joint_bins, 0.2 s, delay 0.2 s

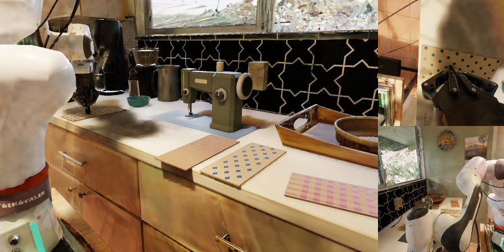R joints 49 28 7 -103 -5 133 133, 370 550 17, 0 4 -100, 96 26 1, 0. Camera -74 -563 293, 65 70 -29, 73 -68 0

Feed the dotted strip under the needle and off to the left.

133 139 128 145 128 121 134 0
